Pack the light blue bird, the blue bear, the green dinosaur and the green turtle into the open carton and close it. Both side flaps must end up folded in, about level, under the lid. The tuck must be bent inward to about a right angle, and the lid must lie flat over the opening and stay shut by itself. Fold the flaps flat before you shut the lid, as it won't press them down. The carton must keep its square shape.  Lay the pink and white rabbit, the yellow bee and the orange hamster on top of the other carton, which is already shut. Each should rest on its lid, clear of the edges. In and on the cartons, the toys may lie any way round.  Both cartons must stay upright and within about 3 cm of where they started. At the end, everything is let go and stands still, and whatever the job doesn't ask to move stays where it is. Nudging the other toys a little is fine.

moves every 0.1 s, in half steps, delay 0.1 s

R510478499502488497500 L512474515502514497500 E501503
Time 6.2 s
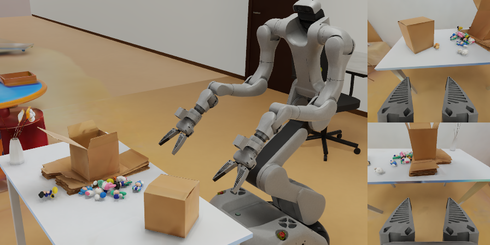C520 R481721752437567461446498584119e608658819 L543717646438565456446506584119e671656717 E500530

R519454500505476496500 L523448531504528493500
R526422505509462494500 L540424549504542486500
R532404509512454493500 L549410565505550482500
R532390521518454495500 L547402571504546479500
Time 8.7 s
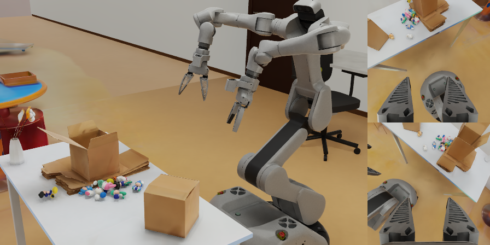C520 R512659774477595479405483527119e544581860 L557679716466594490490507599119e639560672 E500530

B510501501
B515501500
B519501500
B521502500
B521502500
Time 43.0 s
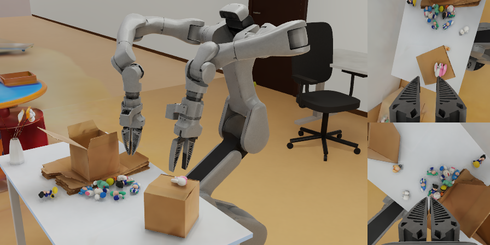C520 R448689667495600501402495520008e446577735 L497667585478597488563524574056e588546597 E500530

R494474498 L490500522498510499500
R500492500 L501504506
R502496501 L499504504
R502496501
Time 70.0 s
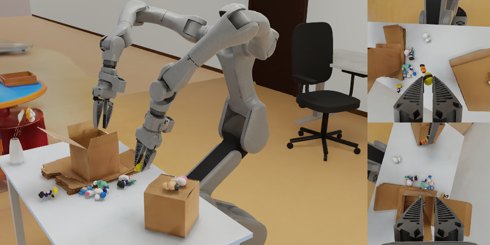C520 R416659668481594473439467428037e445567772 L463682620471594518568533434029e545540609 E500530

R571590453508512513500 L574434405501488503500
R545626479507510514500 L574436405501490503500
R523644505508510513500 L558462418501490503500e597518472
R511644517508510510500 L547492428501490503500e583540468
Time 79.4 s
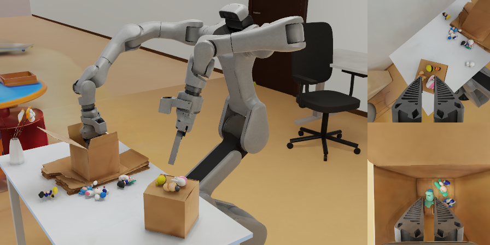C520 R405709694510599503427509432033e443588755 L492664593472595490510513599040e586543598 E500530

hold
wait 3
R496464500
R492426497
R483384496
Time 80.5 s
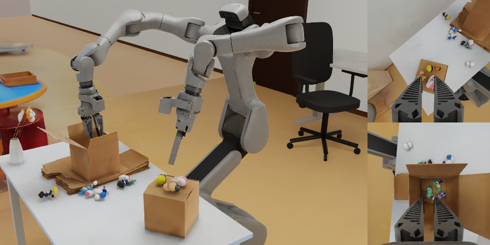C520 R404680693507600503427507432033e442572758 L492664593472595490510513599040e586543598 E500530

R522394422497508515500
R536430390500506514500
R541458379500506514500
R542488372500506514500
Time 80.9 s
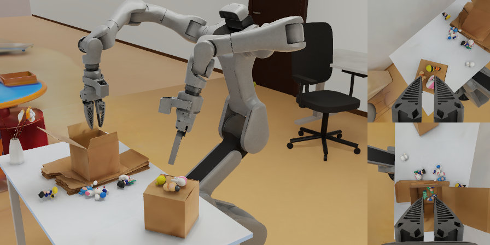C520 R409662676497600501423498436033e445561750 L492664593472595490510513599040e586543598 E500530

R543508375500506514500
R522560404500506514500
R501604432502506516500
R486634474502508511500
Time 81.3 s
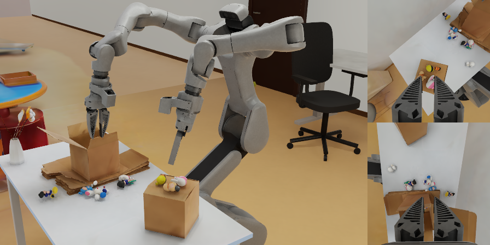C520 R413666653486599500422489439033e449566730 L492664593472595490510513599040e586543598 E500530

R477640495501506510500
R469640511502506511500
R470638514502506511500
R478610512502506508500
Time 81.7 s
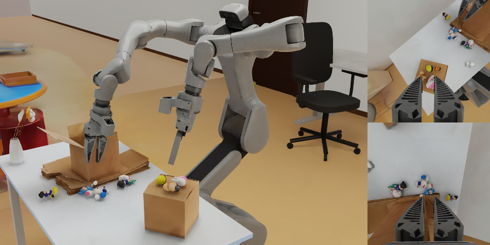C520 R408692650477597500421481441033e452583723 L492664593472595490510513599040e586543598 E500530

R485582512502504504500
R492542509
R498518506
R498504503
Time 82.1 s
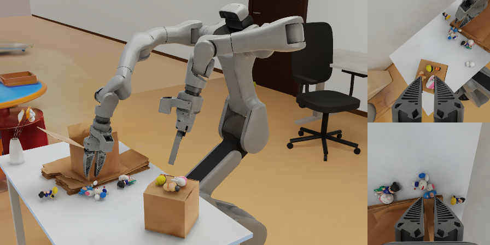C520 R406705651474597501420480443033e455594721 L492664593472595490510513599040e586543598 E500530

R498500503
R495500504
R495500504
R496500502
hold
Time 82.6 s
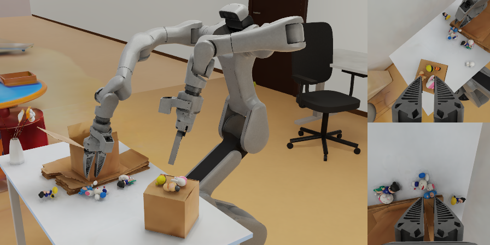C520 R405706651474597502420480443033e455594721 L492664593472595490510513599040e586543598 E500530

hold
hold
R493522503500502500529
R487542501500502500529
R489548502501500498516
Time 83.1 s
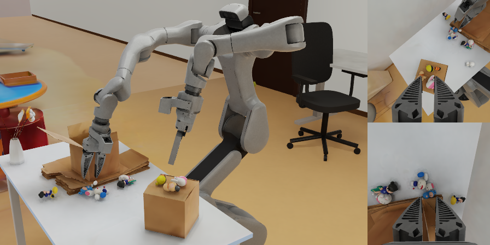C520 R404708651474596502420479444052e455596720 L492664593472595490510513599040e586543598 E500530

R494542501
R497534501
R499530502
R497528501
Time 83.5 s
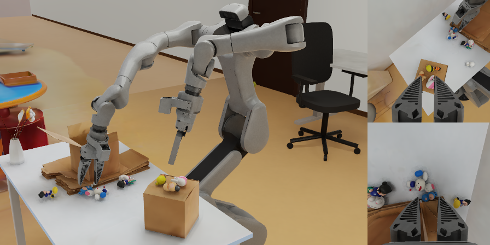C520 R401715652474597502420480443061e459603718 L492664593472595490510513599040e586543598 E500530

R497528501
R499528502
R499528502
R502518501e523526491
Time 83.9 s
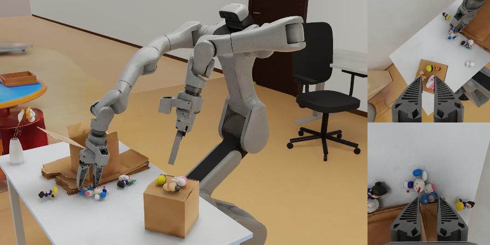C520 R400719652474597502420480443061e462608717 L492664593472595490510513599040e586543598 E500530

R504510500
R505506503
R502502504
hold
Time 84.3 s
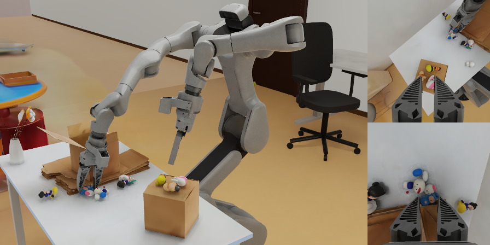C520 R400721652474597502420480443061e465611716 L492664593472595490510513599040e586543598 E500530

hold
hold
hold
R498500499500502500495
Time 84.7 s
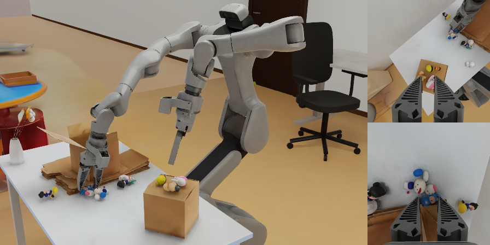C520 R401721652475597502420480443061e464611717 L492664594472595490510513599040e586543598 E500530

R500500500500502500495
R506502499500500500491
R503502499500500500491
R496498500500500500491
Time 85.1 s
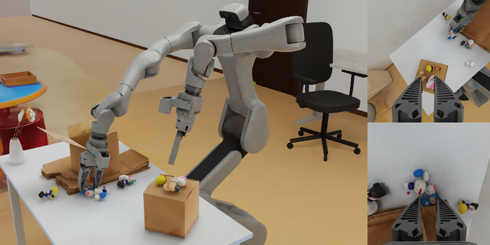C520 R401722652474597502420480443051e465611716 L492664594472595490510513599040e586543598 E500530

R498498499500500500491
R503502499500500500495
R502502501500500500495
R499500502500500500495
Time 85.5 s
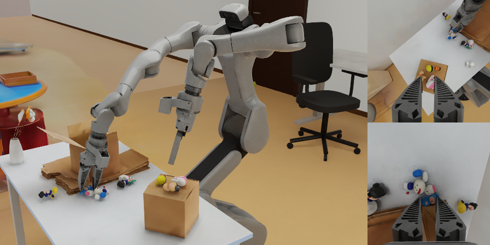C520 R401721652474597502420480444048e465611716 L492664594472595490510513599040e586543598 E500530

R500500500500500500505
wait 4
R504498498
R506498494
R507492493
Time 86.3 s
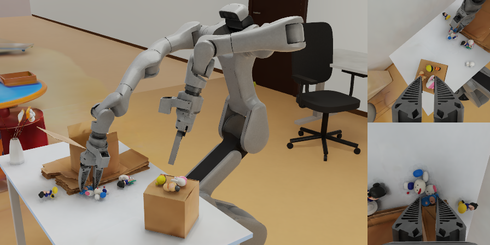C520 R401721652474597502420480443048e465611716 L492664594472595490510513599040e586543598 E500530

R509486494
R508476495
R505468496
R507458497
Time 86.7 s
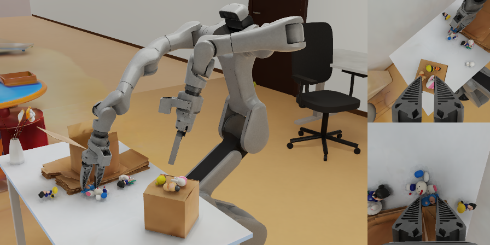C520 R403719651475597503420480443048e463608717 L492664594472595490510513599040e586543598 E500530

R509452497
R504466498
R499484497
R498496499
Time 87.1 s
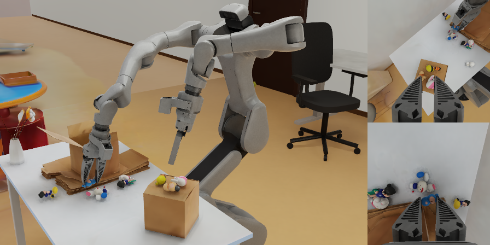C520 R404712651474597502420480443048e458602719 L492664594472595490510513599040e586543598 E500530

hold
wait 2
R504464498
R509432497
R514394497501508498500
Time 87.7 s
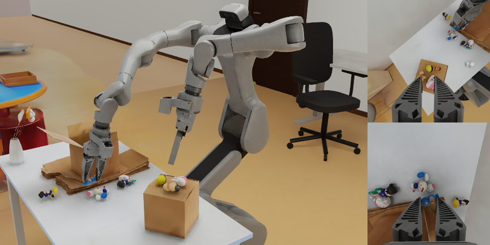C520 R405708651475597502420480443049e457598719 L492664594472595490510513599040e586543598 E500530

R520376499499514497500
R522366495498520496500
R525366497497526493500
R527366496498528492500
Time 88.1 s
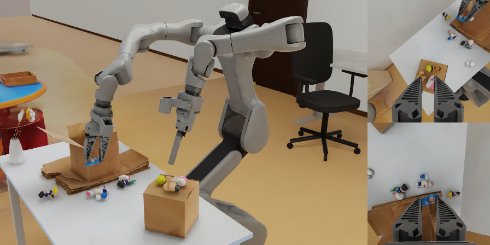C520 R411685650479598505413484453049e454584719 L492664593472595490510513599040e586543598 E500530

R528366497498526492500
R515374521497532491500
R503382547495538490500
R476428585496540488500
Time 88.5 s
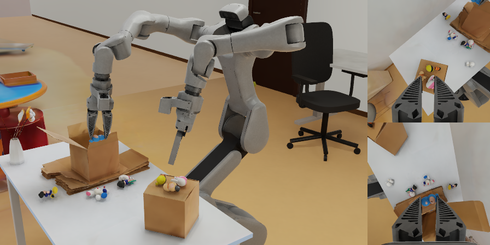C520 R416661654488599507404490473049e454571720 L492664593472595490510513599040e586543598 E500530

R458470609498536489500
R449512622498534489500
R448532621498532489500e466496590
R462570599498534489500e476524563
